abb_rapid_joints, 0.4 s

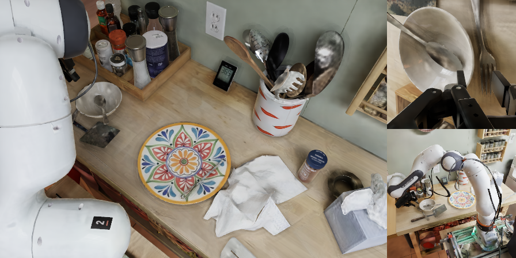R joints 38 36 27 -92 -34 94 69, 348 449 93, 6 -54 -84, -10 84 -54, 34. Camera 15 -271 821, 46 34 -82, 60 -80 1
MoveAbsJ [38.5,36.1,27.3,-91.8,-33.5,93.9,69.3], vmax, fine, tool0;
g_MoveTo 34.3;

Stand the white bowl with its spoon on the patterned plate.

MoveAbsJ [37.5,35.9,26.1,-96.1,-34.2,98.1,69.9], vmax, fine, tool0;
g_MoveTo 34.0;
